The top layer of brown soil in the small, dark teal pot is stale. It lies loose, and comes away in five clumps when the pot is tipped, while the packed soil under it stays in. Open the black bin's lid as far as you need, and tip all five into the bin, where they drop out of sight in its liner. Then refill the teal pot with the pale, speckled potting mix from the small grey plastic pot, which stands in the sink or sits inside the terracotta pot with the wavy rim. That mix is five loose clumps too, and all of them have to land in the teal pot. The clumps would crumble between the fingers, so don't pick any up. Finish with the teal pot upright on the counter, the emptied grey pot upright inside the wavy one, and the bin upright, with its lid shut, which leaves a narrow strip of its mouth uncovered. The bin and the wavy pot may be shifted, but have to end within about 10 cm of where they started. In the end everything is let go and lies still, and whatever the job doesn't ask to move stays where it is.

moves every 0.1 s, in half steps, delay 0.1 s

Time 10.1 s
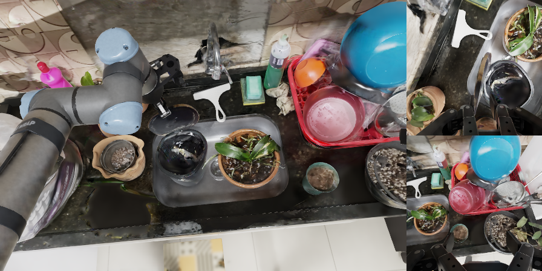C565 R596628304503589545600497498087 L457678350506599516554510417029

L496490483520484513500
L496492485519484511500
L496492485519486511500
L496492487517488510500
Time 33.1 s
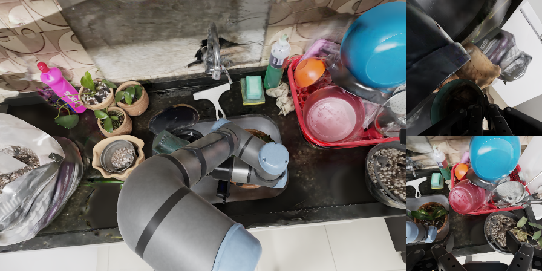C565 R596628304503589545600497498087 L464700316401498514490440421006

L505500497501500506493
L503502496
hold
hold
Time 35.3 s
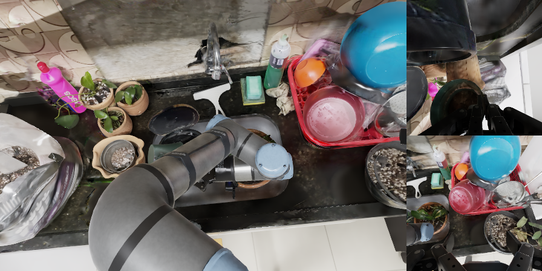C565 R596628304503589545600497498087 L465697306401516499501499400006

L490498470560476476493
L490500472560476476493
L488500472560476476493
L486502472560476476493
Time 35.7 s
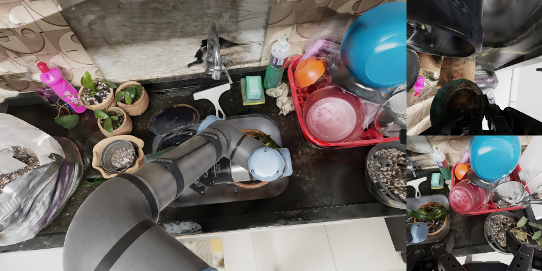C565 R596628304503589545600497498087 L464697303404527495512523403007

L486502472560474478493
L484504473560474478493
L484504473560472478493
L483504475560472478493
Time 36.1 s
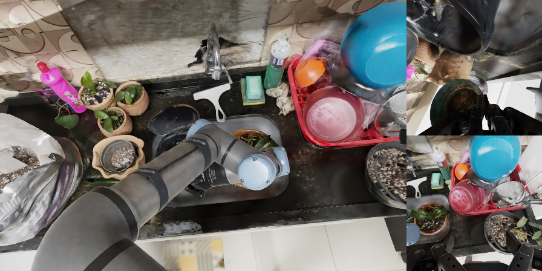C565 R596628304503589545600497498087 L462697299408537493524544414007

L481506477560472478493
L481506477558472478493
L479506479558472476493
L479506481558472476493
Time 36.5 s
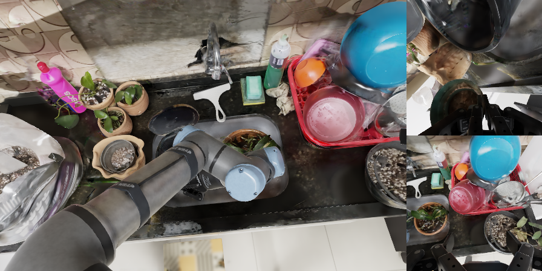C565 R596628304503589545600497498087 L460698297412547493538561430007

L477506480558470476493
L476506482558470476493
L474506482558470476493
L474506484558470476493
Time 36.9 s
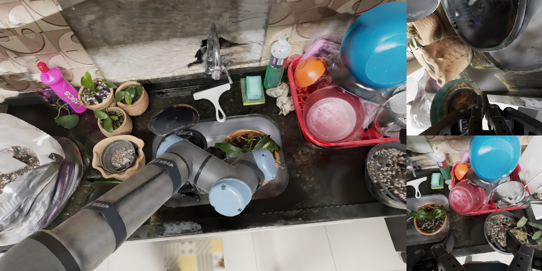C565 R596628304503589545600497498087 L458699294418557496552570451007

L472508484558470476493
L472508486556468476493
L471508488556468476493
L469506490556468476493
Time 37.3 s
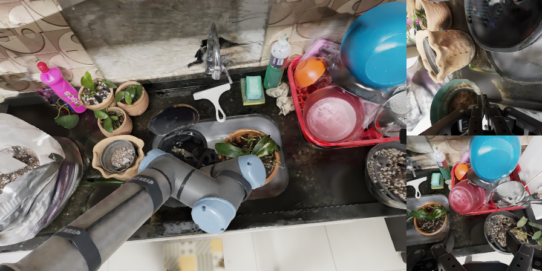C565 R596628304503589545600497498087 L455700292425566501564573476007

L469506490556468476493
L467506491556468476493
L467506491556468476493
L467508493554468473493
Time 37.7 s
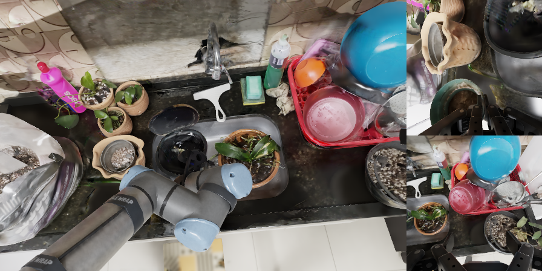C565 R596628304503589545600497498087 L451701291431572508573569501007

L464508495554468473493
L464508495555468471493
L464506497555470471493
L462506499555470471493
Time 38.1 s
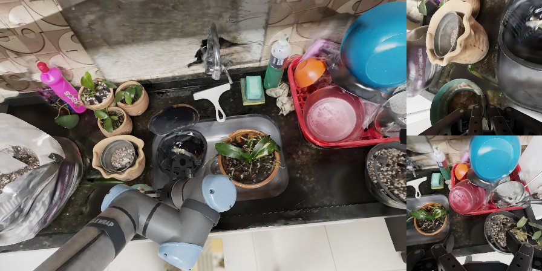C565 R596628304503589545600497498087 L447702291438577516578557526006

L462506499555470471493
L462508501555470471493
L464508501552470473493
L469506502542476478493
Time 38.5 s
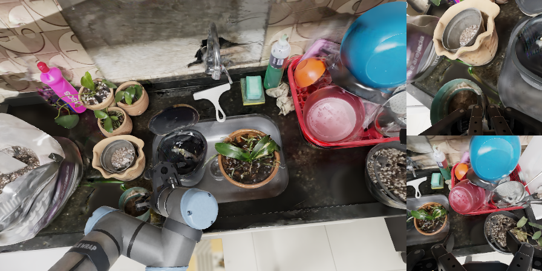C565 R596628304503589545600497498087 L443703291445579527580539546006

L471506502537478479493
L473506502535480481493
L475506503533482481493
L481508503526486486493
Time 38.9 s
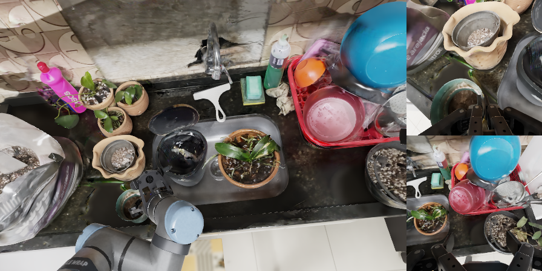C565 R596628304503589545600497498087 L440704291449579535578524558006

L486512502520490489493
L490514501511492494493
L494516501507496497493
L494516501
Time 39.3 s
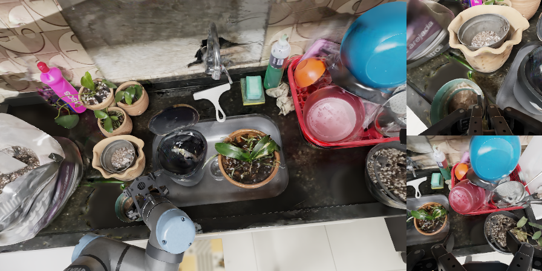C565 R596628304503589545600497498087 L439706291451578539576516562006

L496514499
L496514499
L498512500
L498512500
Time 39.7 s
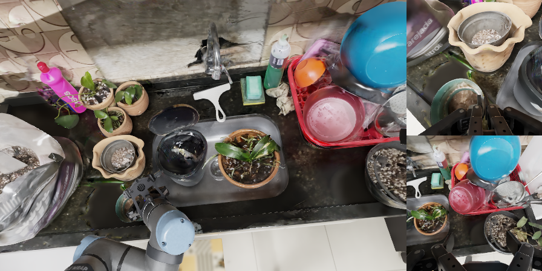C565 R596628304503589545600497498087 L438707291451578540576516563006

L498510500
L498510500
L498508500
L498508500
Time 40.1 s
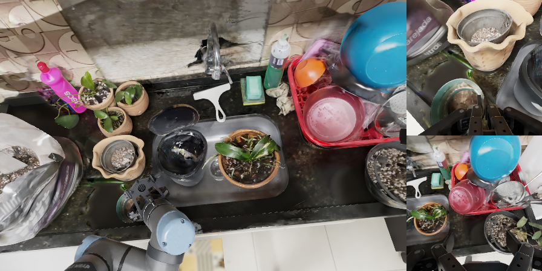C565 R596628304503589545600497498087 L438709291451578540576516563006

L498508500
L498508500
L498508500
L498508500
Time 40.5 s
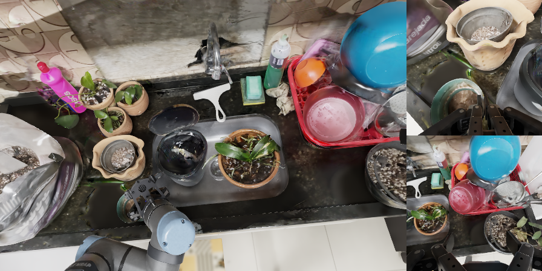C565 R596628304503589545600497498087 L438710291451578540576516563006

L498508500
L498506500500498498519
L498506500500498500519
L498504498500498500519
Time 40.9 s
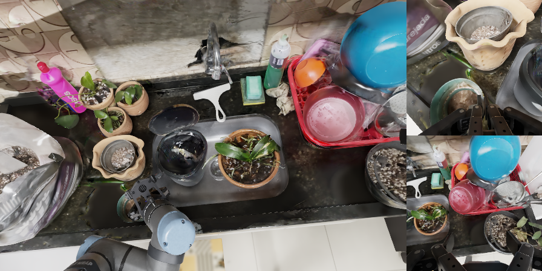C565 R596628304503589545600497498087 L438710291451578540576515563006

L498502498500498500519
L496500497500498500512
L498498500
hold
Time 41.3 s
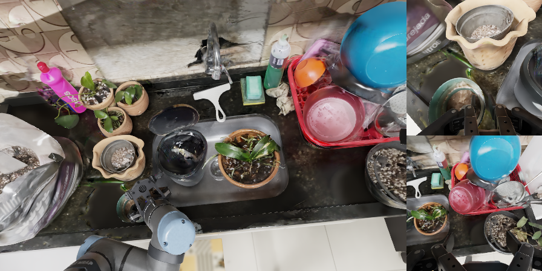C565 R596628304503589545600497498087 L438711291451578539576515563025

hold
hold
hold
L500486502
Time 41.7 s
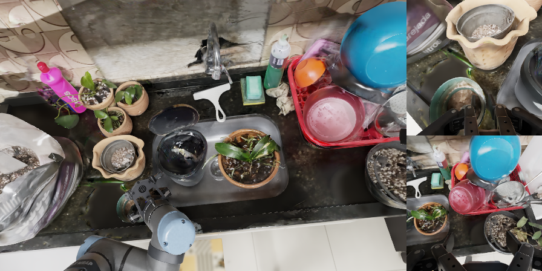C565 R596628304503589545600497498087 L438710291451578539576516563025

L500476502
L500466500
L500458500
L498456502
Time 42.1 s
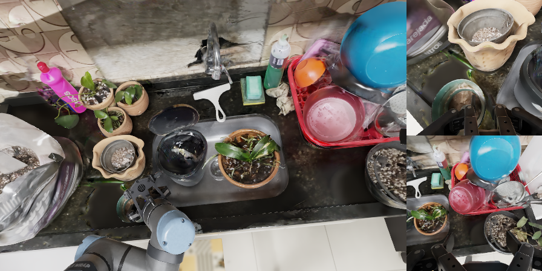C565 R596628304503589545600497498087 L438707291451578539576515564025

L497456504500502500500
L497458510500506498500
L496460514500508498500
L497462522500512498500
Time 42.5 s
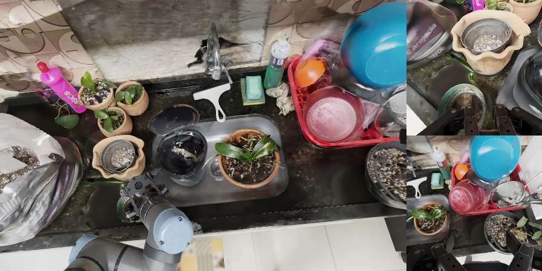C565 R596628304503589545600497498087 L438702292452578540576515563025

L494464525500514498500
L494464529500516498500
L493466531498516498500
L493466533500516498500
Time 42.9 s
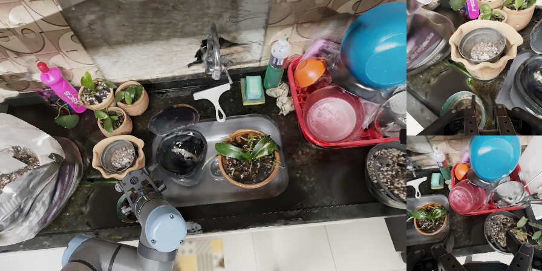C565 R596628304503589545600497498087 L437698295455578542580514558025

L493466533500516498500
L493466533500516498500
L493466535501516496500
L493466535501518496500
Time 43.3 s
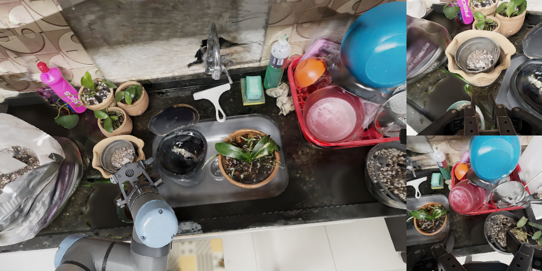C565 R596628304503589545600497498087 L436694299458579545584514553025

L493466535501518496500
L493470535500518498500
L493472535500516498500
L493476537500516498500
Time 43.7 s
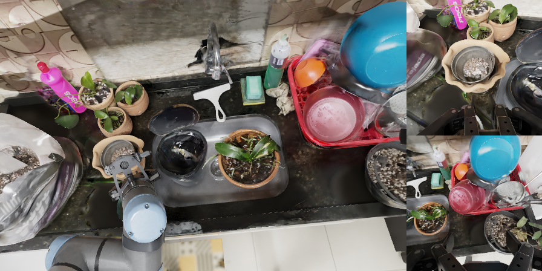C565 R596628304503589545600497498087 L435690303463579548587513547025

L492480539500514498500
L492486543500514498500
L490492545500514498500
L490498545498514498500
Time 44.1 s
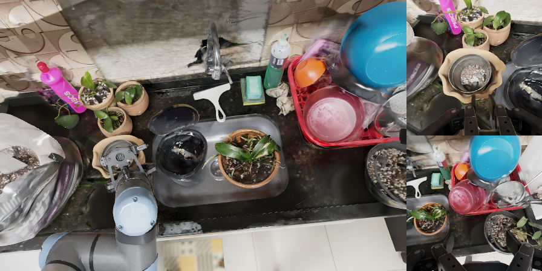C565 R596628304503589545600497498087 L434687308466580550590512542025

L490500545498514498500
L493500535498510498500
L493502535500510498500
L493502533500510498500
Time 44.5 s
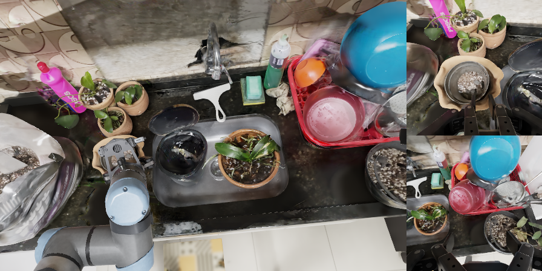C565 R596628304503589545600497498087 L433687313469580551592511537025

L494502529500508498500
L494502529500508500500
L494502527500508500500
L494502527500508500500
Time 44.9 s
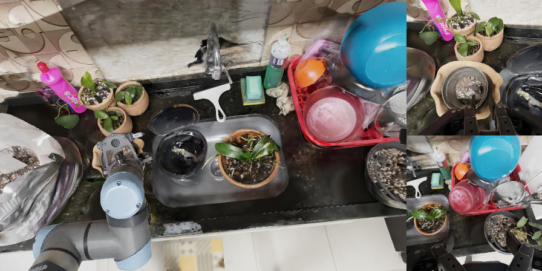C565 R596628304503589545600497498087 L432687316471580553593511534025

L494502525500508500500
L497502524500506498500
L497502522
L497502520500506498500
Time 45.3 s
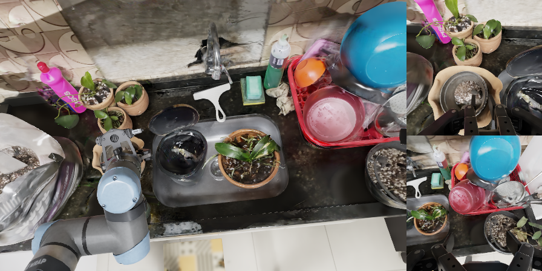C565 R596628304503589545600497498087 L431687319473580553594510532025

L497502518
L498502516
L498502514
L498502512500504500500
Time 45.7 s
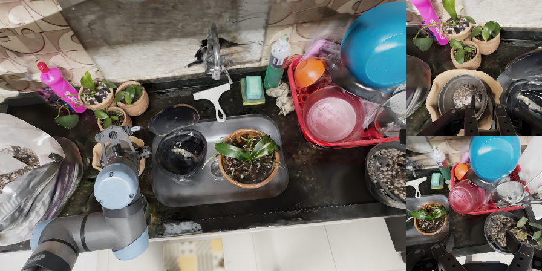C565 R596628304503589545600497498087 L431687321474580554595510530025

L499502510
L499502510
L499500510
L499500510500504500500
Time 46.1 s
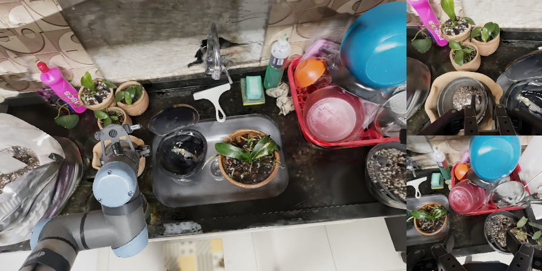C565 R596628304503589545600497498087 L430687322475580554595510529025

L499500510
L499502510
L499502508
L499502508
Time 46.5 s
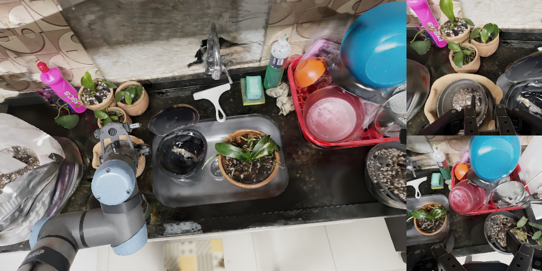C565 R596628304503589545600497498087 L430687323476580554595510528025

L499502508500504500500
L499502508
L499502510
L499502508
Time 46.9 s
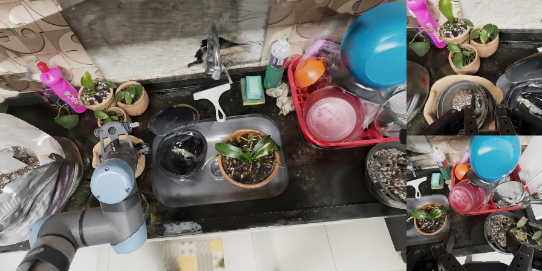C565 R596628304503589545600497498087 L430687324476580555596510527025

L501502506
L501502504
hold
hold
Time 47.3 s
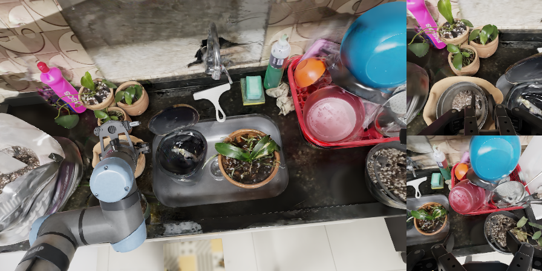C565 R596628304503589545600497498087 L430688325476580555596510527025

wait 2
L502510500498502498500
L504520499496502497500
L504528499
L503534496
L501534496
L499534496
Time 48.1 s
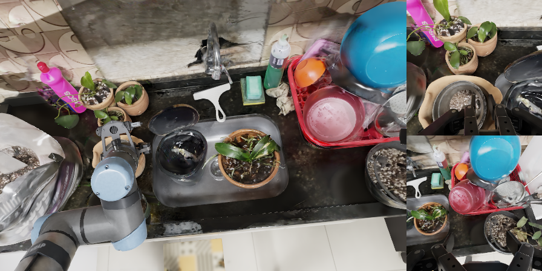C565 R596628304503589545600497498087 L430691325478581554596509526025

L497532495
L497532495
L495530495
L494530497
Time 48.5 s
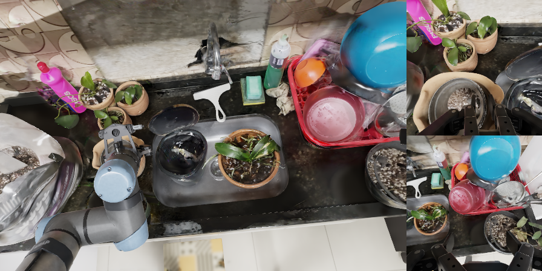C565 R596628304503589545600497498087 L430694325478581554596509526025

L494530497
L494530497
L500524498498500500487
L504518499498500500487
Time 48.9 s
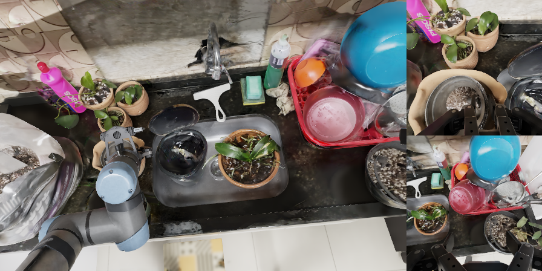C565 R596628304503589545600497498087 L430698325478581554596509526025

L508512499498500500474
L510508499498500500474
L508504499498500500483
L506500499500500500487
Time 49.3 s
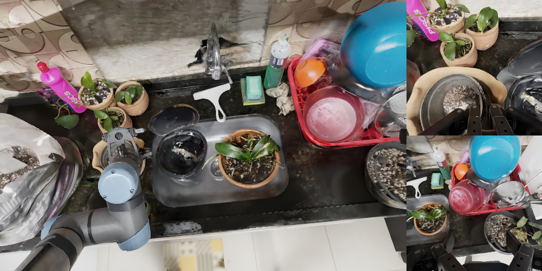C565 R596628304503589545600497498087 L431699325478582553596509526008

L504486499500500500492
L502476498500500500492
L502464500500500500493
L500456500
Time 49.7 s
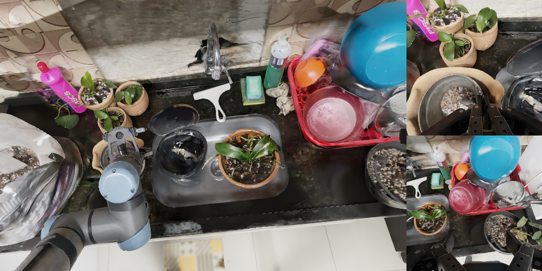C565 R596628304503589545600497498087 L431698325478582553596509526007

L500454500
L500452500
L500450498
L500450498
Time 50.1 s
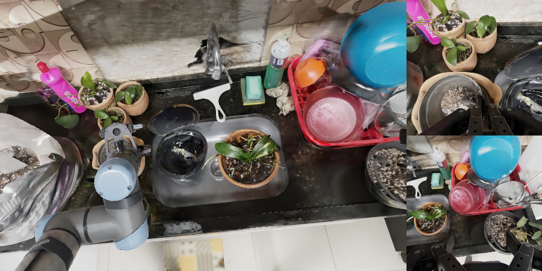C565 R596628304503589545600497498087 L431692325478582553596509526007

L500450498
L500450498
L500450500
L500450500
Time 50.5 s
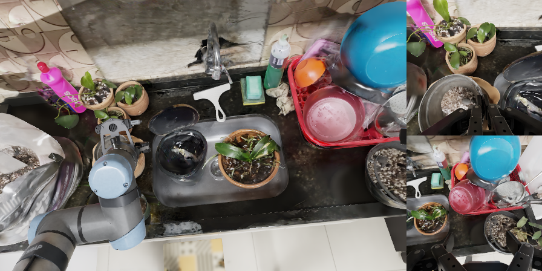C565 R596628304503589545600497498087 L431686325478582553596509526007

L500452500
L500452498
L500452498
L500450498
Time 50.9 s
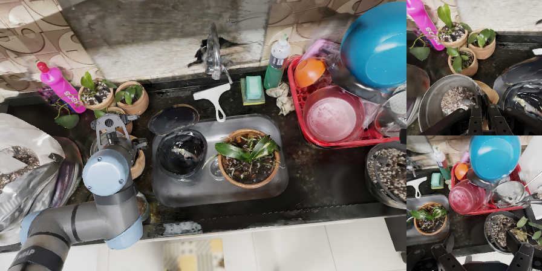C565 R596628304503589545600497498087 L431681325478582553596509526007

L500450498
L500450498
L501452492
L502454488
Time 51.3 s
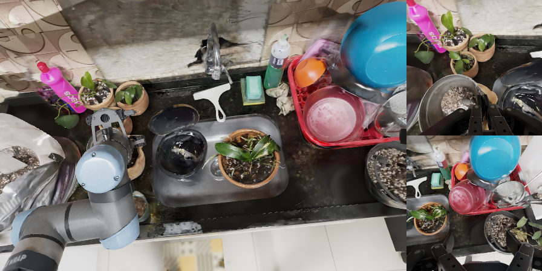C565 R596628304503589545600497498087 L431675325478582553596509526007

L503456482
L501458478
L502460474
L502460472
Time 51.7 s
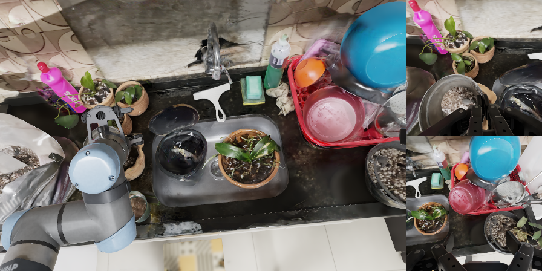C565 R596628304503589545600497498087 L431670323478582553596509525007

L502460472
L502460470
L502460470
L500460470
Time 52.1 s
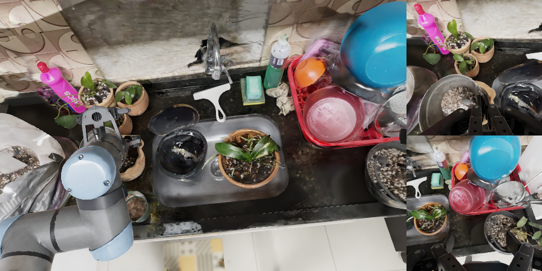C565 R596628304503589545600497498087 L432665319478582553596509525007

L499470478
L500480484
L499488490
L499494494
